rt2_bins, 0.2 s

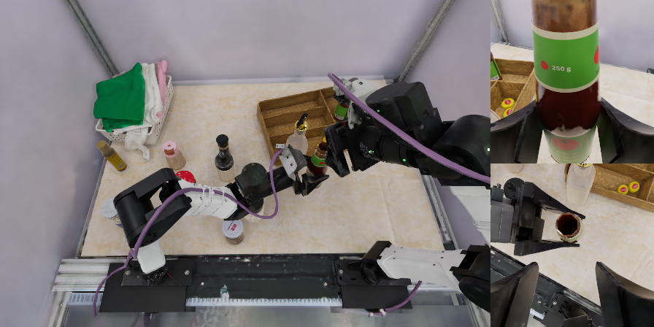R 194 -163 356, 60 35 -72, 50 -86 0, 59. L 235 -153 211, 34 -93 15, -94 -34 1, 52. Camera -110 22 860, 49 3 -87, 0 -100 -4

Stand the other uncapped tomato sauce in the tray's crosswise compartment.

0 129 129 127 128 128 128 82 128 128 128 128 128 128 150
